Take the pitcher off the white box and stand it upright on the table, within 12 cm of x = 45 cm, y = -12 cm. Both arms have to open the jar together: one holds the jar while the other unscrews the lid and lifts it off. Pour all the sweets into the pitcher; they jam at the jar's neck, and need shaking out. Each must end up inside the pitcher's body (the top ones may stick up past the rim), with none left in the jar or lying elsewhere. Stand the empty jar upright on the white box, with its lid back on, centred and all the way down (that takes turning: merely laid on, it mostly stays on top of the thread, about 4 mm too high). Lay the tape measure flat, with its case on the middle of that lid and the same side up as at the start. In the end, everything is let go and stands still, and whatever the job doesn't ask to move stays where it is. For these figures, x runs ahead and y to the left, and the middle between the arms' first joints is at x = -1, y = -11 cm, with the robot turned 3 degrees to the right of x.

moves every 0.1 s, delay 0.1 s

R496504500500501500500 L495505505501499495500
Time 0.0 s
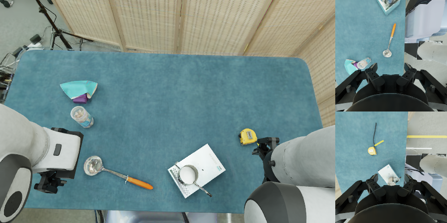C569 R562640262500600501495501400085e555556143 L437644267498600496493496400085e431555152

R492507500500502500500 L491510511502497491500
R485512501500504500500 L484518518503496485500
R483515502500505500500 L482521521503496483500
R482516502500504500500 L482521523504495481500
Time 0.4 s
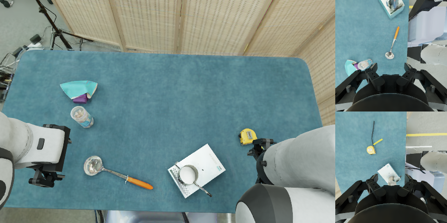C569 R559643261500600500491500400085e555556143 L433648272513599499497499400085e429554157

R483515501500504500500 L482520523504495481500
R482514501500505500500 L483519523504496481500
R482515501500505500500 L482520523503496481500
R482516502500504500500 L482520524503495482500
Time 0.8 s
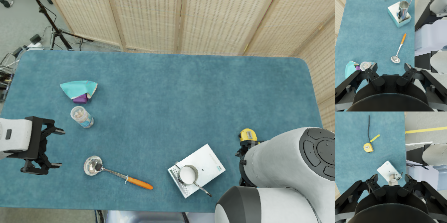C569 R552649262500600500484500401085e555555145 L426657280539592505505503400085e424550170

R483516502500504500500 L482519524504495482500
R483515502500505500500 L483519524504495481500
R482515501500505500500 L481519523504495481500
R482515501500505500500 L481520524504496481500
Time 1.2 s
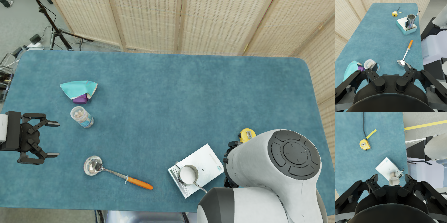C569 R545655262500600500478500402085e554553149 L418665289561578513515505401085e421549191

R482515501500505501500 L482519525504496482500
R483515501500504501500 L481519525504495481500
R483515501500504500500 L479519524504495482500
R482515501500505500500 L479518523504495481500
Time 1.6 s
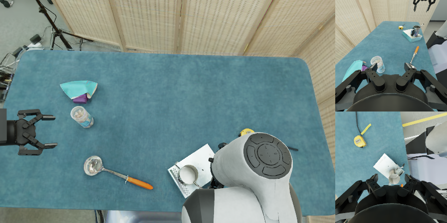C569 R538661263500600500471500404085e553552153 L411673299578558521524504403085e422556219

R481516501500505500500 L480518524504496481500
R482516501500504500500 L482519524504496482500
R482516501500504500500 L482522523504496483500
R484513501500504500500 L493525517503497489500
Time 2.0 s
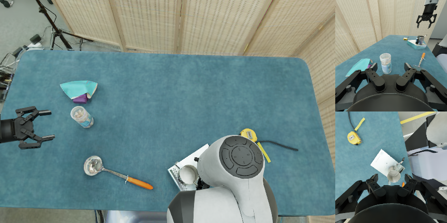C569 R531667263500600500465500406085e552550159 L404681307589535530531501405085e415572241

R488510501500504500500 L501526511501499494500
R490508501 L507522508
R492506501500502501500 L504516507501499499500
R493505501 L501514504
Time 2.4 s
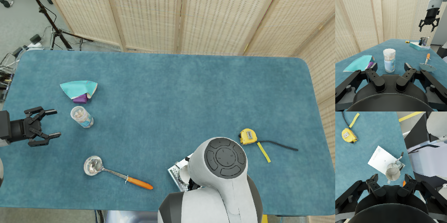C569 R526671263500600500461500408085e551550163 L404691312591527532533500406085e410582249

R495503501 L502512501
R495503501 L503510502
R496503501500501500500 L503508503
R497503501 L502509503
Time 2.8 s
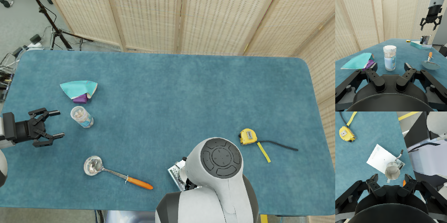C569 R525673263500600500460500408085e551549164 L405695312591526532534500406085e409585251

R497502501 L502508502
R497502501 L502508502
R496503501500501500500 L502507502
R497502501 L500505501
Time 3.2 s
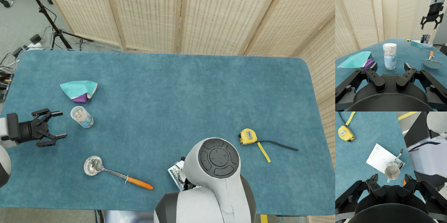C569 R524673263500600500459500409085e551549165 L406698313591526532534500406085e409587252

R498501501 L500503501
hold
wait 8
R500506499 L506501504
R499511499 L513502507
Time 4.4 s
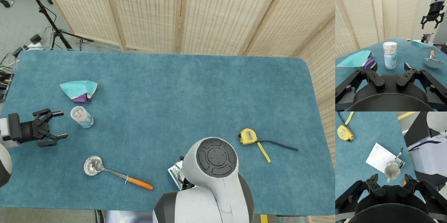C569 R523674264500600500458500409085e550549167 L406699313591526533534500406085e409588252

R499519499 L523505511
R499521499 L526505512
R500515500 L518503508
R501511500 L513502505
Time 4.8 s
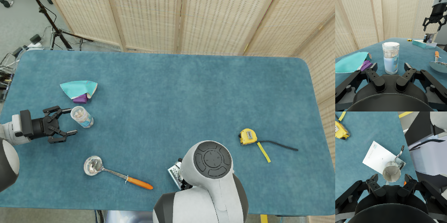C569 R523681263499600499458499409085e550548172 L415701317591526532533500406085e412588253

R501509500 L511502503
R501512500 L514503504
R501511500 L513503505
R501506501 L507501503
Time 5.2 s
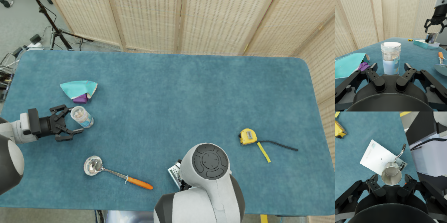C569 R523685263499600499458499409085e549548177 L420702319591526532533500406085e414588254

R501504500 L505501501
R501504499 L506501501
R501506499 L508501502
R501506500 L508501502
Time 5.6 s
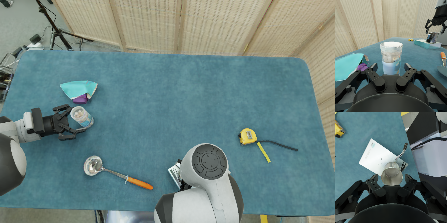C569 R523687263499600499458499409085e549548179 L422703320591526532534500406085e415588254

R501506500 L507501502
R501504500 L504500501
hold
hold
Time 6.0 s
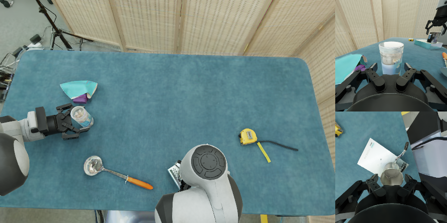C569 R523689263499600499458499409085e549548181 L425704321591526532534500406085e416588254

hold
hold
hold
hold
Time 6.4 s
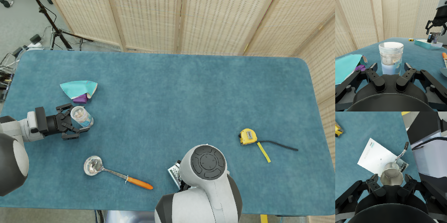C569 R523689263500600500458499409085e549548181 L425703321591526533534500406085e416587254

hold
R501499500500500500460 L500500500500500500460
R500499500500500500460 L500500500500500500460
R500499500500500500460 L500500500500500500460
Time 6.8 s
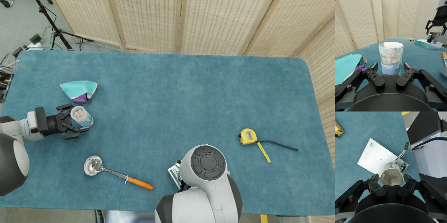C569 R523689263500600500458500409077e549548181 L425703321591526533534500406077e416587254

R500500500500500500460 L500500500500500500460
R500500500500500500460 L500500500500500500460
R500500500500500500460 L500499500500500500460
R500488500500500500460 L500491500500500500460
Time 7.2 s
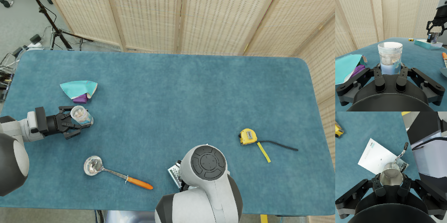C569 R523689263500600500458500409064e549548180 L425703321591526533534500406051e416587254

R499476501 L500483500500500500460
R489476512500494500490 L502474498500501500460
R478488522500488500490 L503471496
R483502519499492501490 L503483497
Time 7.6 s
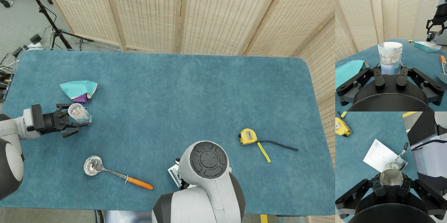C569 R521681266500600501464501407064e549548175 L425696321591526532533500406051e417583251

R485505520499492501490 L507491494
R483501522500488500490 L512495490
R478501524500489500490 L513493490
R478505525499490500490 L514493489500501500490
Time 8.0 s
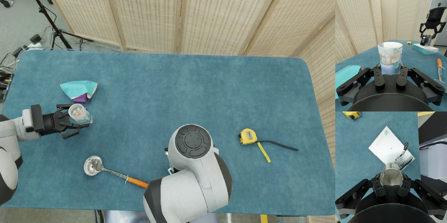C569 R514682274500600500479500402064e549549187 L429692318591526532533500406051e418578248

R481504525500488500490 L517498486
R480502523500489500490 L518500485500502500490
R479503523500489500490 L518499486
R479504525500487500490 L517497487500501500490
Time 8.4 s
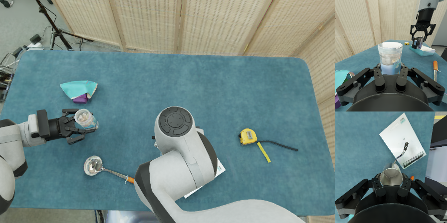C569 R506684284500600500495500400064e548551200 L435691312592526530531500405051e421574245

R479503523500490500490 L516498487
R479504524499490500490 L518499487500502500490
R479503525500487500490 L519498487
R479502523500489500490 L517498487
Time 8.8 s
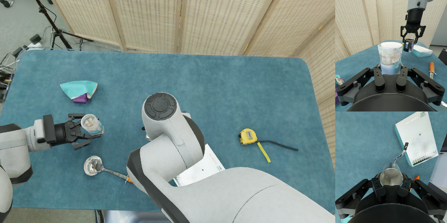C569 R498686293500600500512500401064e548555210 L442690306592526528529499404051e423570242

R484513519499492500490 L519498484501501500490
R488520515500493500490 L519497485
R490518511500495500490 L517499488
R495515507 L514499491500501500490
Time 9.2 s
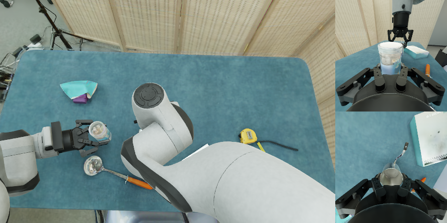C569 R492691300500600500524500403064e546560220 L450690300593526527528500404051e425567239

R499510502 L512498492
R499512501 L513498490
R498513501 L511499491
R498508502 L506499496
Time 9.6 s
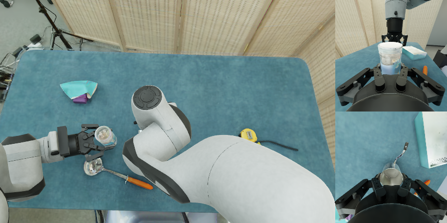C569 R492696301500600499525499403064e545563224 L455689296593526525527499404051e426565237

R498504502 L505499498501501500490
R498504501 L505499497
R499506501 L507499496
R499506501 L506499495
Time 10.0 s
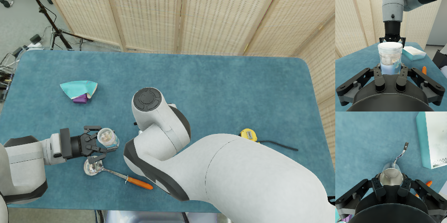C569 R492699301500600499525499403064e545564226 L457689294593526525526500403051e427565236

R499506502 L506498496
R498504501 L504498497
R498502501 L502499500
R499501501
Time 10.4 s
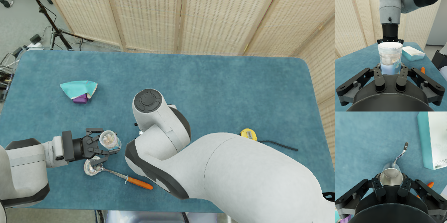C569 R492700301500600500525500403064e545565227 L459689292593526525526500403051e428564235

R499501501
R499501501
R499501501
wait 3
R500501500500500500521
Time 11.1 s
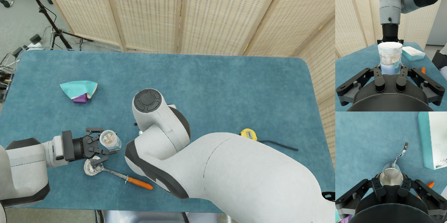C569 R492700302500600500525500403064e545565227 L459689292593526525526500403051e428564235

R500501500500500500521
R500501500500500500521
R500499500500500500515
R500484501500500500506
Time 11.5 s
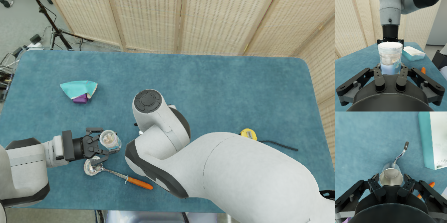C569 R492701302500600500525500403082e545565227 L459689292593526525526500403051e427564235

R500472499
R491459495
R482457491
R469461488
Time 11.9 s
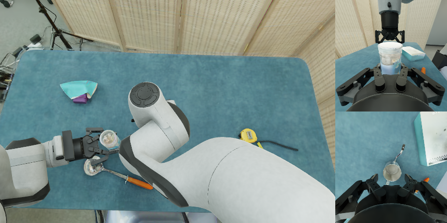C569 R489689301500600501525500403085e545561221 L459689292593526525526500403051e427564235

R463464487
R461467487
R462468487
R467481489
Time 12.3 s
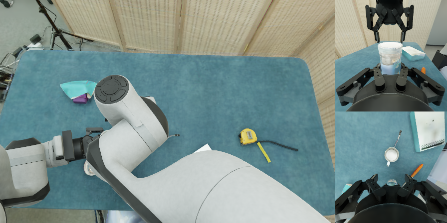C569 R474675297500600500525500403085e542558216 L459689292593526525526500403051e427564235

R472495490
R479505493
R483504496
R491499499
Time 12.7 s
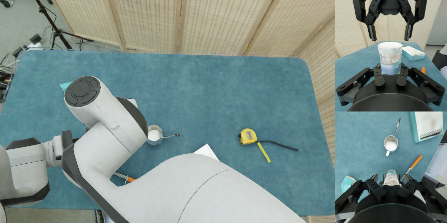C569 R463672294500600500525500403085e539559216 L459689292593526525526500403051e427564235

R493501497
R493503497
R491504497
R491503497
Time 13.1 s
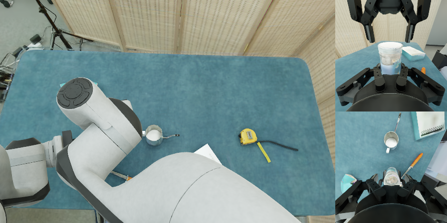C569 R459673293500600500525500403085e538560217 L459689292593526525526500403051e427564235

R494503499
R494503499
R493503498
R494502498
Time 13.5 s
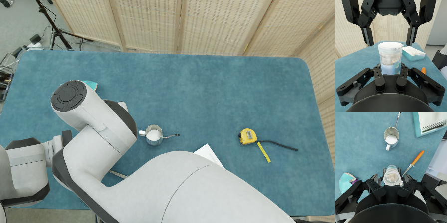C569 R457674292500600500525500403085e537561218 L459689292593526525526500403051e427564235

R497501499
hold
hold
hold
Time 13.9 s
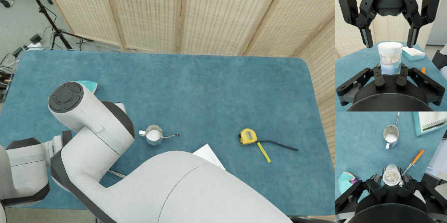C569 R456674292500600500525500403085e536562219 L459689292593526525526500403051e427564235

R500499500500500500460
R499497500500500500460
R499497499500500500460
R500498499500500500460
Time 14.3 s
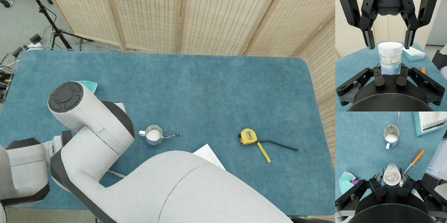C569 R455674292500600500525500403068e536562219 L459689292593526525526500403051e427564235

R501500499500500500460
R501500500500500500460 L501499498
R501500500500492500460 L501499498
R501500500500483500460 L501499498
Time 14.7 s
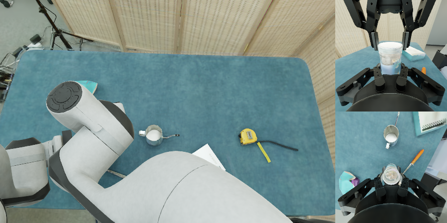C569 R455674292500600500527500404053e536562219 L459689293593526525526500403051e427564235

R501500501500468500460
R501500501500457500490
R501501501499451501490
R500501501499448501490
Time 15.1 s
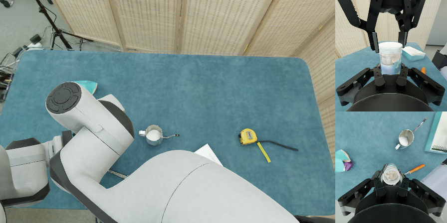C569 R455673291500600500571500430053e537562219 L459689292593526525526500403051e427564235

R501501501500447500490
R501501501500448500490
R501501501500459500490
R501501501499470500490
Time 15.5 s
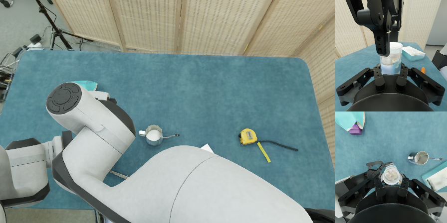C569 R455673291500600500600500498053e539562221 L459689292593526525526500403051e427564234

R501499502500485500490
R501496502500496500490
R501492501
R501489501
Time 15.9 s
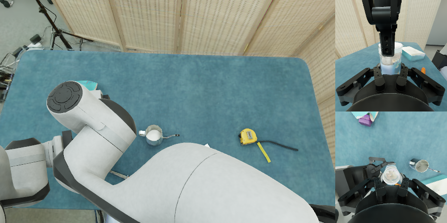C569 R455673291500600500598500518053e540562222 L459689292593526525526500403051e427563234

R501487501
R501487501
R501493498 L499501502
R500497497 L499501502
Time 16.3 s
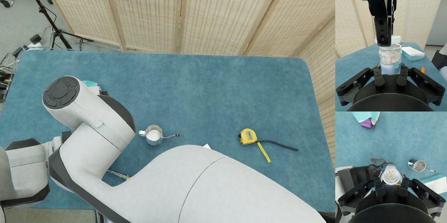C569 R455668292500600501598500518053e541561220 L459689292593526525526500403051e427563234

R500500498 L500501502
hold
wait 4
R512494506 L502498499493500497490
R524488512 L504497499486499494490
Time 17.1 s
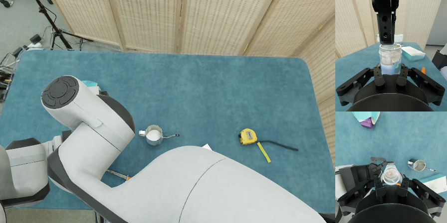C569 R456668292500600500598500518053e541561220 L459689292593526525526498404051e427564235

R524488512 L503496499489499495490
R522489510 L506493499489499495490
R522490509 L510489497486498494490
R522489510 L510490497489499495490
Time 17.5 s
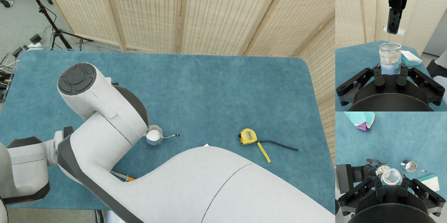C569 R465663297500600500598500518053e544558217 L461687292595523522527478406051e428564235

R525489510 L512489497489499495490
R524492507 L516487496485498494490
R523493507 L515487497490498495490
R526494508 L517487497490498495490
